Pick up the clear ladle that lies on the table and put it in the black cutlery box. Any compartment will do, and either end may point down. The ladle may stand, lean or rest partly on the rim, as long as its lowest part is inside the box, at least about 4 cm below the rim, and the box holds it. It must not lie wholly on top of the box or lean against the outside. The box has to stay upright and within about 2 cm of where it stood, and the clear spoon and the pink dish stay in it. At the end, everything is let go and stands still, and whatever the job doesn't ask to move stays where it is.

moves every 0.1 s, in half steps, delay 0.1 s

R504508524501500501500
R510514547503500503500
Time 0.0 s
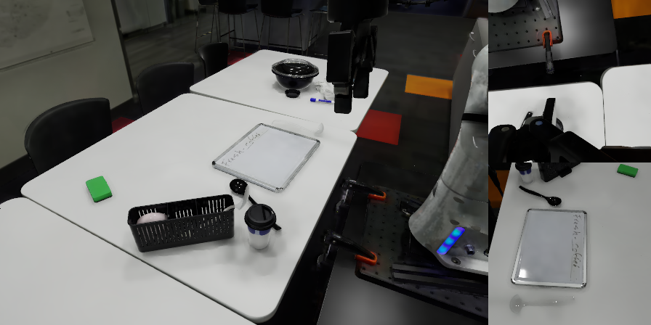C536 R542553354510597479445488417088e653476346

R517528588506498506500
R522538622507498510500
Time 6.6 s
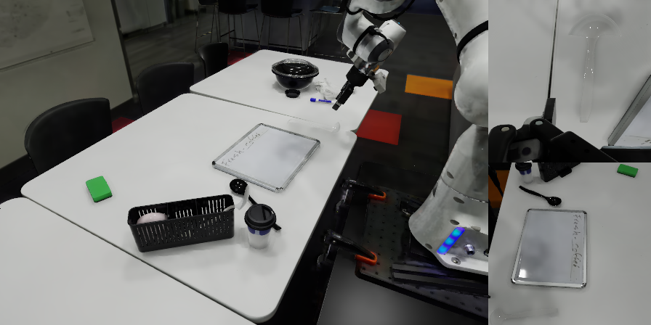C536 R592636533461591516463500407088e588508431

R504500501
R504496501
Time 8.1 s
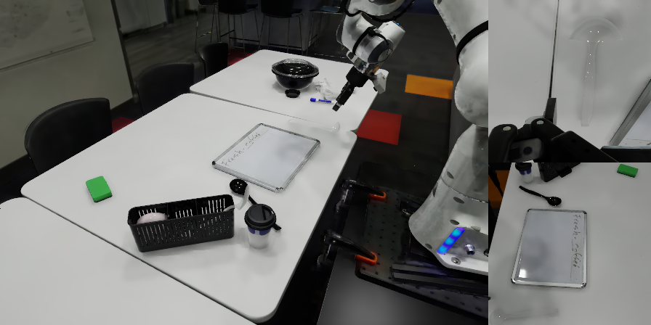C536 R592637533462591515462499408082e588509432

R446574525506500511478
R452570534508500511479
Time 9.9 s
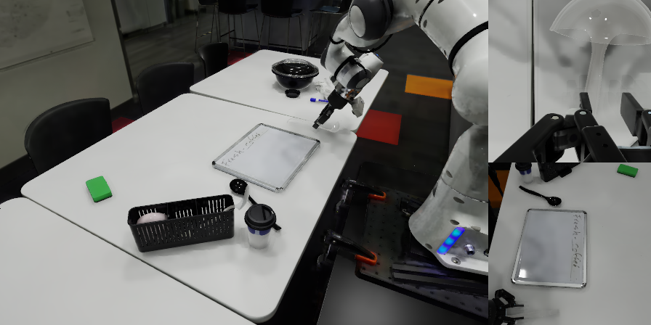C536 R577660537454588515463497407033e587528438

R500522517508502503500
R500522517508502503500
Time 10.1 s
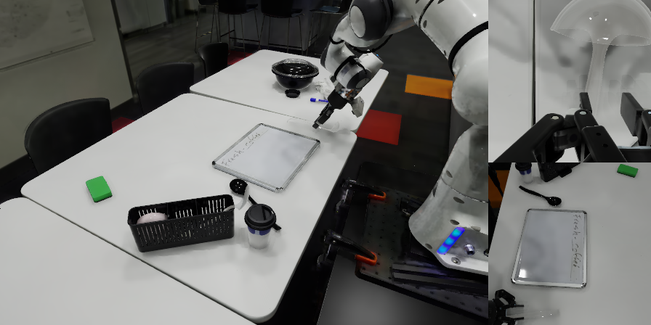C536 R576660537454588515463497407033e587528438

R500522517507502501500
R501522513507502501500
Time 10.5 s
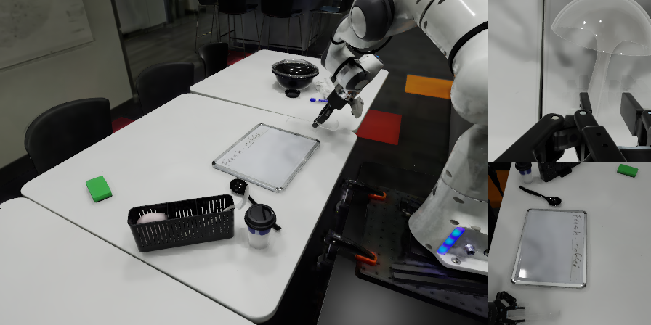C536 R576661539453587518462499408033e588530439

R500506503
R499494504
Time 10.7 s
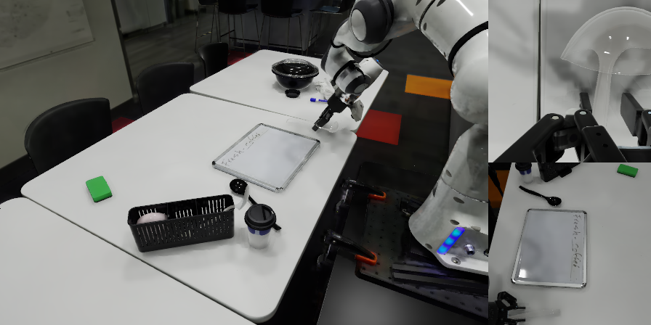C536 R577663539453587519462499408033e589531439

R500500500
hold
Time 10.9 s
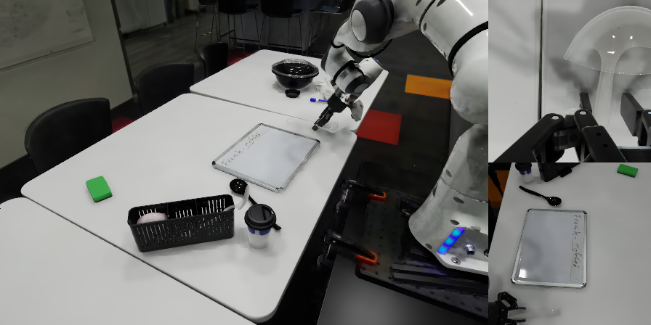C536 R577663539453586519462500408033e589531439

hold
hold
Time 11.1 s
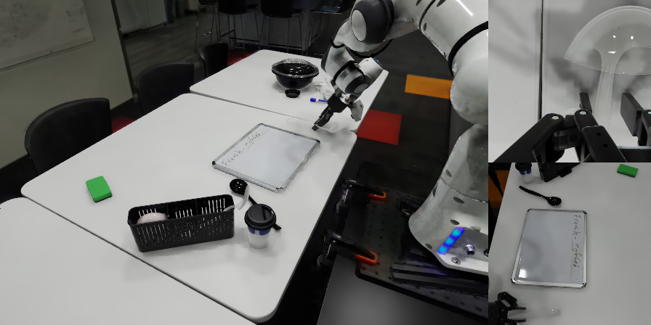C536 R577663539453586519462500407033e589531439

R493496504
R486492511499498499500
R487492510499498499467
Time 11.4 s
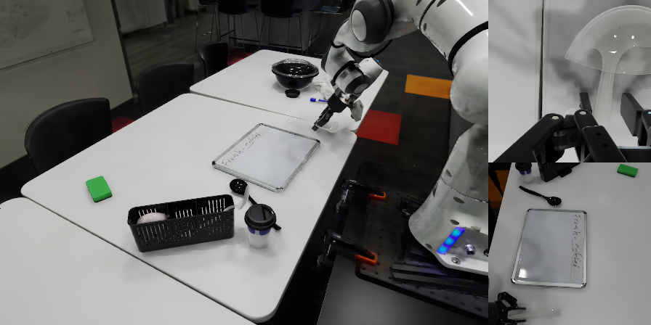C536 R576663540453586519462500407033e589532439

R489492506499498499467
R494488500497500497469
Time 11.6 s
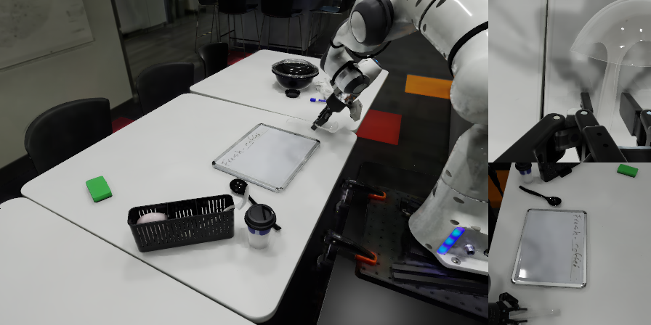C536 R576663541453586519463500407027e589532439

R497490497497500497479
R499490499497500497485
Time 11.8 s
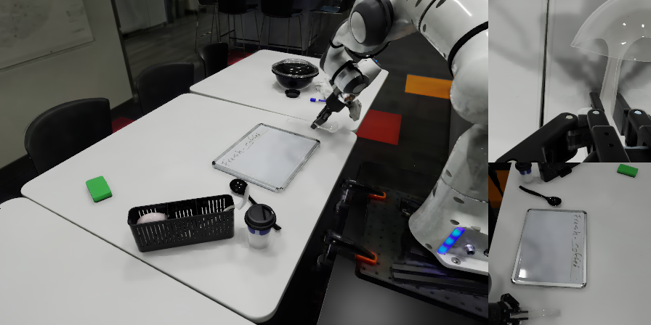C536 R575663541453586519463501407015e589532439

R500490497497500497485
R500490497497500497485
R500490497
R500490497
R500490497
R500490497
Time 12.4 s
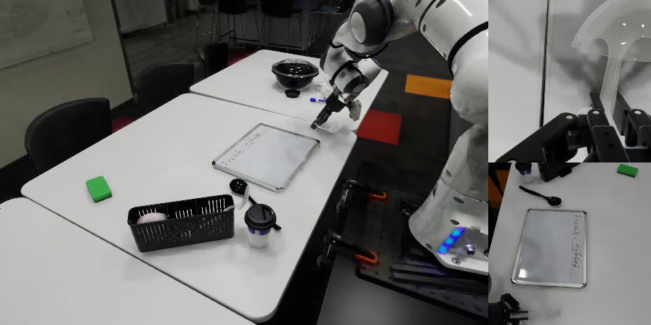C536 R575663541453586519463501407015e589532439

R500490497
R499490499
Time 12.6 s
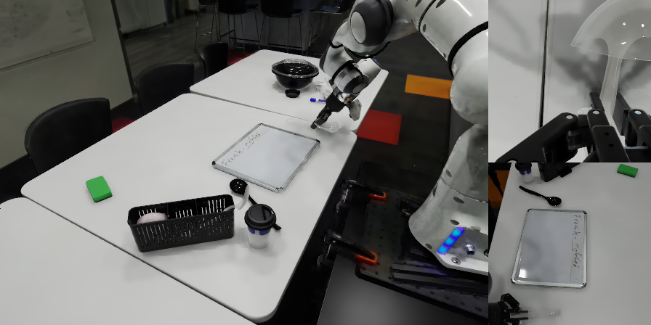C536 R575663541453586519463500407015e589532439

R497466494
R496440490497500497490
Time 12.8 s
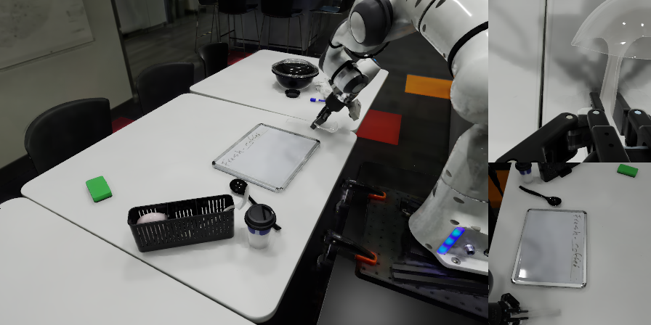C536 R575663541454587518463500407015e588532439

R492400483499498496490
R487368470499498496490
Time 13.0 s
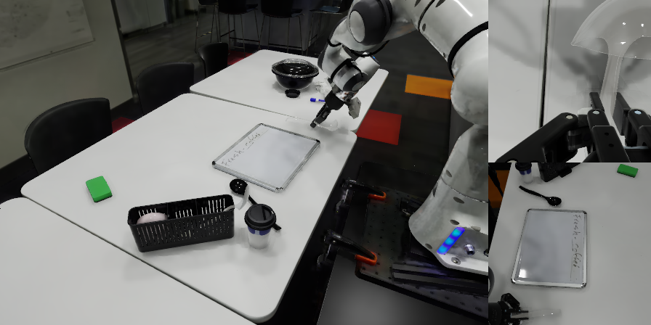C536 R574660541455587518463501407015e587530439

R473354445497496492490
R461352418496494490490
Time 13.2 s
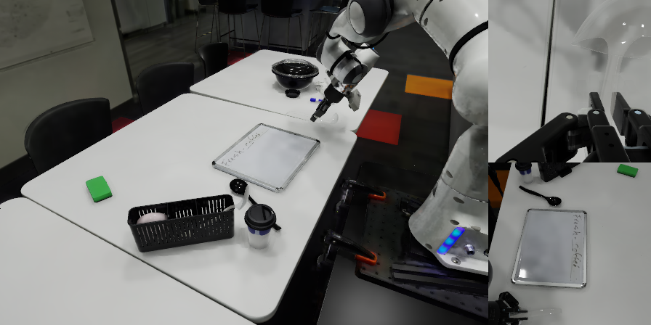C536 R573652542457588518464502407015e586524437

R447370389494492486490
R437388368496490482490
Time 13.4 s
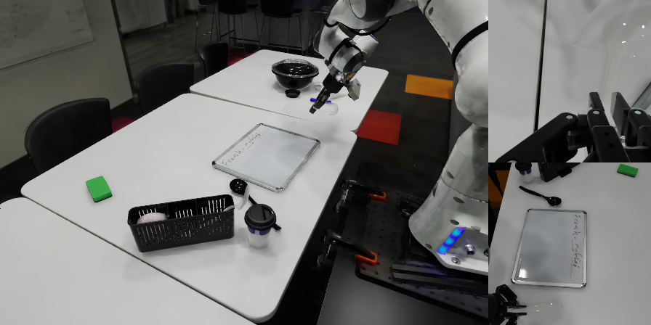C536 R570642539459590517466503406015e583515433

R433408353494490477490
R431422346494488477490
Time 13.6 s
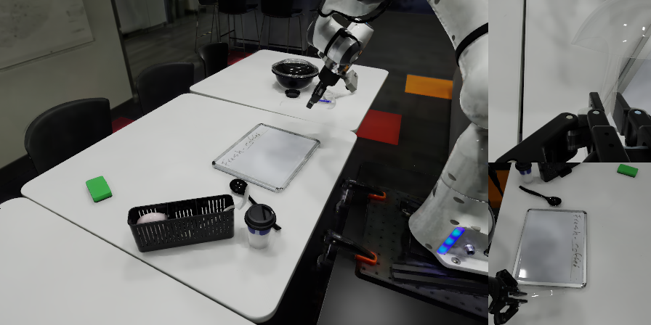C536 R565634532464592516469504405015e578506426

R433432344496488476490
R436436347496488476490
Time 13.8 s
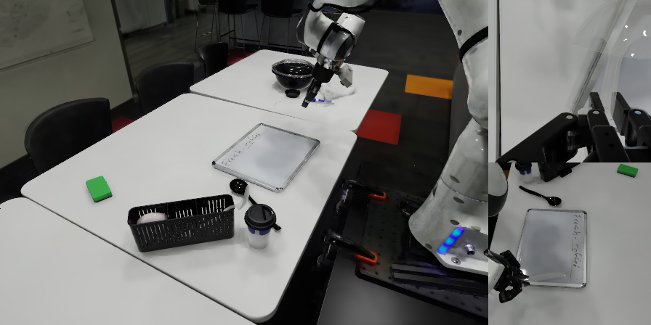C536 R558629523470594514473505404015e574499419

R437438348496488476490
R437438351496488476490
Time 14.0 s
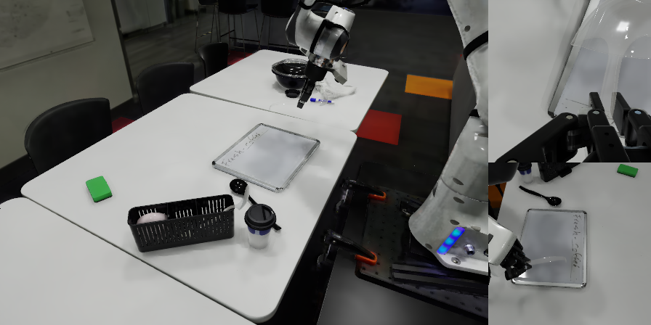C536 R552626513476596512477506403015e571493412

R437438354497490477490
R438438355497490477490
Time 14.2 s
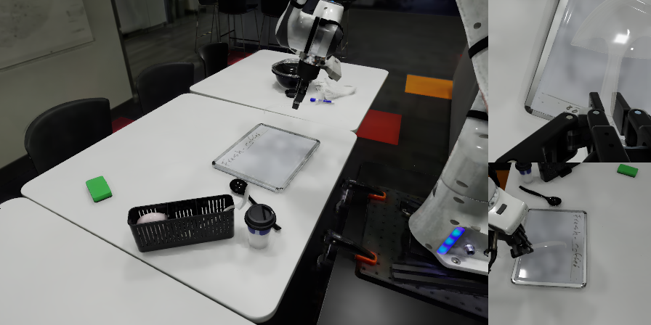C536 R546622503483598510481507402015e568488404

R438438358497490477490
R438440361496488479490
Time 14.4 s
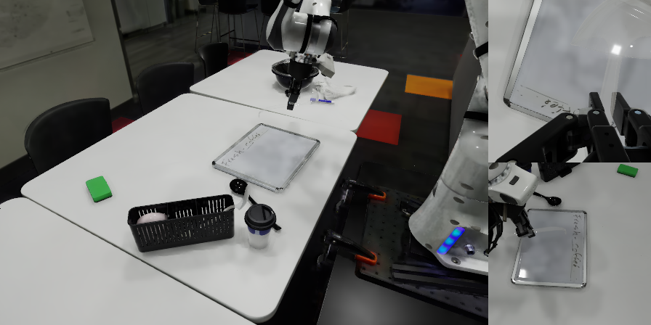C536 R540618494490599509485508401015e567484396

R437442363496488479490
R438444361493488479490
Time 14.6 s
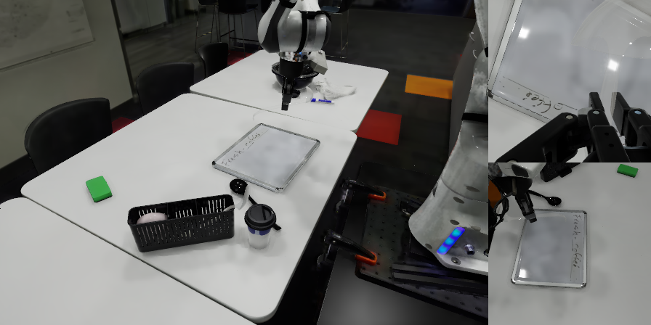C536 R534614484497599510489510401015e566480388

R438444361493490479490
R440446363492490477490
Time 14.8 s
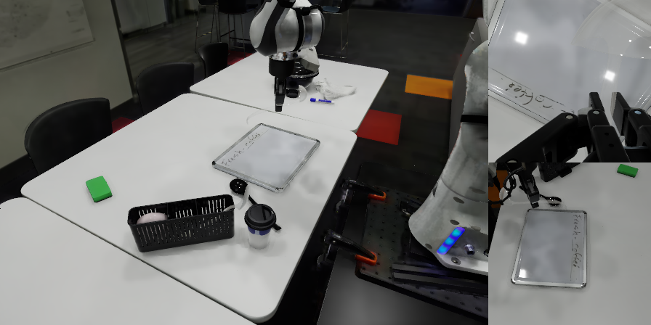C536 R528611475503599510493510401015e567478382

R440448365492490477490
R438450367492490477490
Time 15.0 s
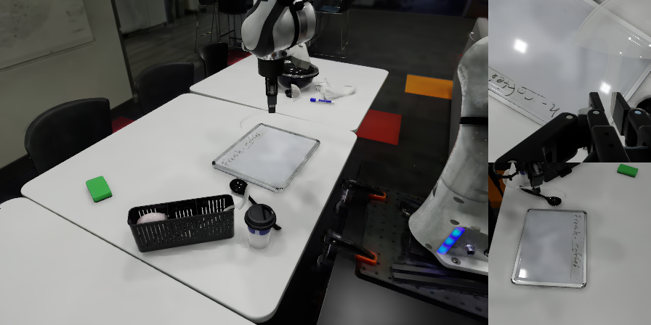C536 R521607465509599510497510401015e568476376

R438454370492492477490
R437454374493492476490
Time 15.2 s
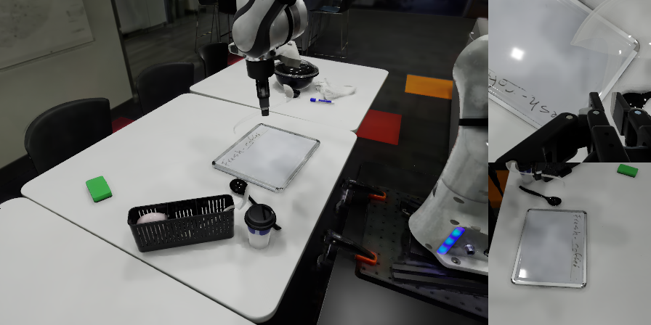C536 R516605455515598509501509400015e569474372

R433456378493492476490
R428458379494490475490
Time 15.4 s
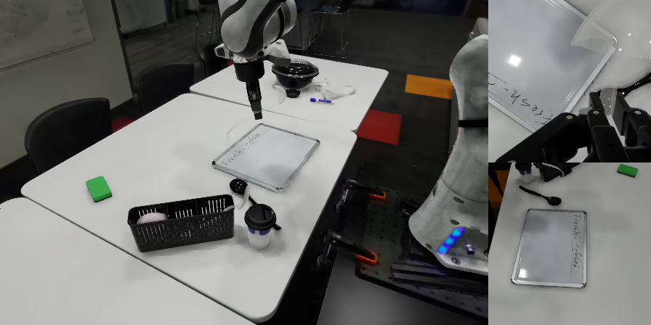C536 R510602445520598509505508400015e569474369

R426466379494490475490
R424472381496490473490
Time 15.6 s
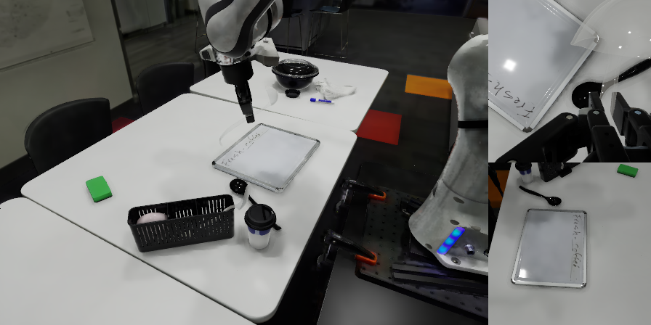C536 R504599435525596508508507401015e568474366

R424486384496492473490
R421496386499492473490
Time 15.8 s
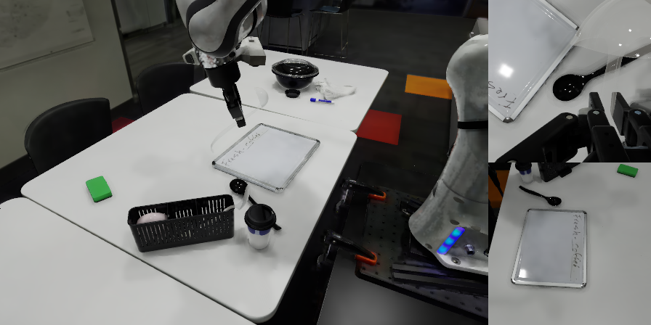C536 R499597425530595508511505401015e566475363

R419506386499492473490
R416514384497492475490
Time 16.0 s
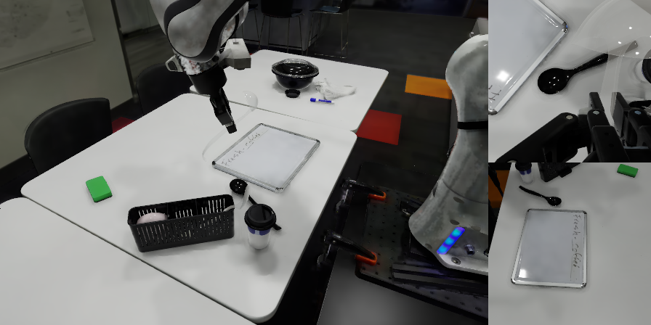C536 R493597416535593509515505401015e563477360

R416518384496494476490
R417520385494494477490
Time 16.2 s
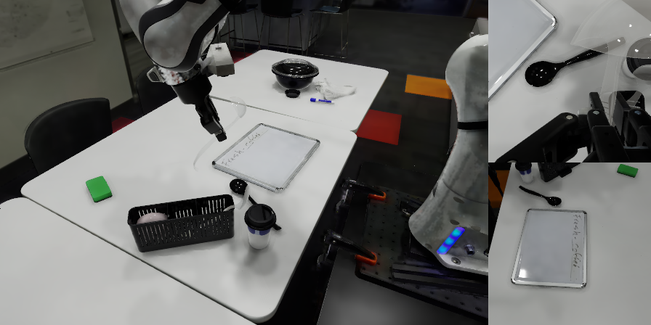C536 R487597407540591511518504402015e558481357

R428518402494496480490
R440514419494498483490
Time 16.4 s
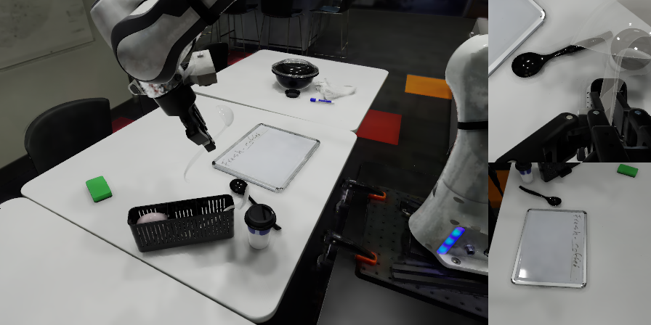C536 R481599399544589512520504402015e554485354

R461508449493500487490
R479504473493502490490
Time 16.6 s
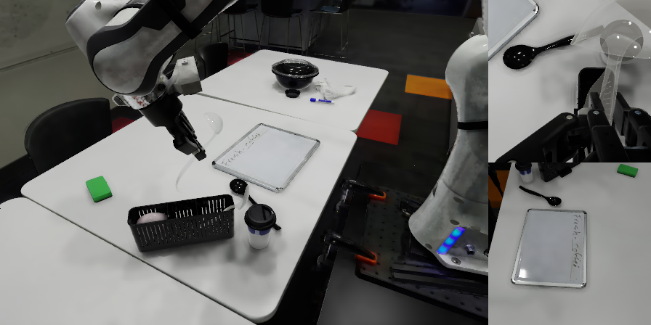C536 R477600393546588514522504403015e550489352

R492500486492504494490
R499498490490506496490
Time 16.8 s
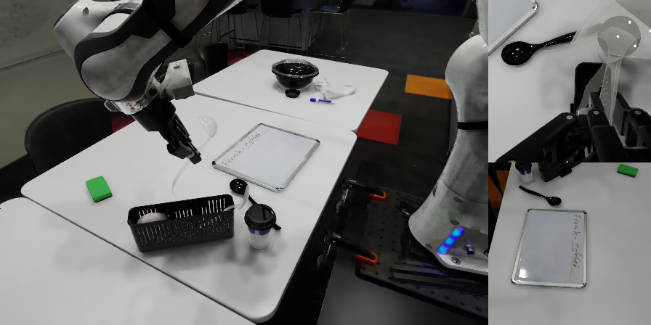C536 R475601392547587515523504403015e548491351

R501496490490506496490
R504496490490506496490
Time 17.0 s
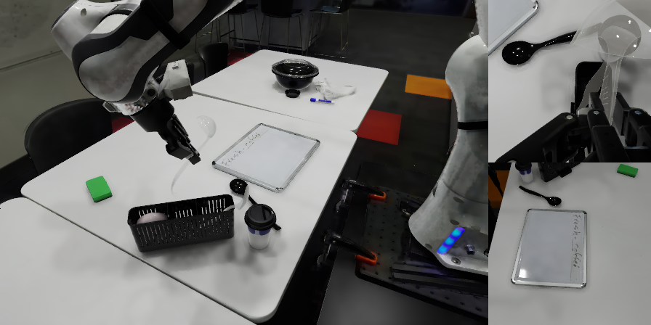C536 R475601392548587515523504403015e548492352

R501500493492504497490
R500502494494502497490
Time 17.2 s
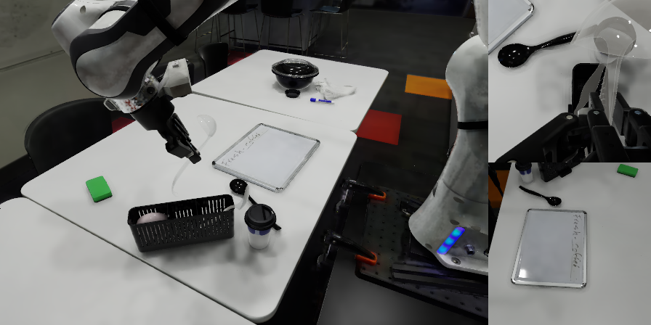C536 R475600391549586512521502402015e547492352

R500504494
R499502496
